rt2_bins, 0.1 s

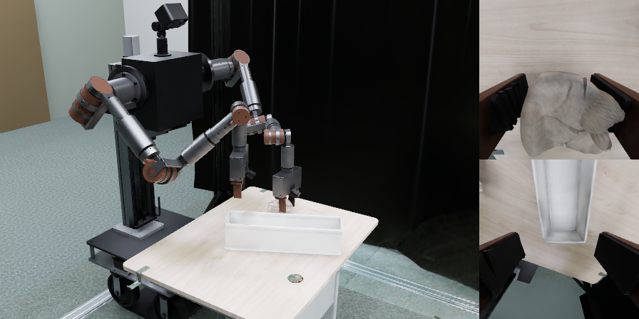R 472 -208 203, 0 0 -100, 44 -90 0, 72. L 523 51 52, 4 -1 -100, -3 -100 1, 60. Camera 1332 -1479 874, -53 78 -34, 83 56 0

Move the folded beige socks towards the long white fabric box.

0 128 128 128 128 128 128 0 120 118 127 128 129 155 54
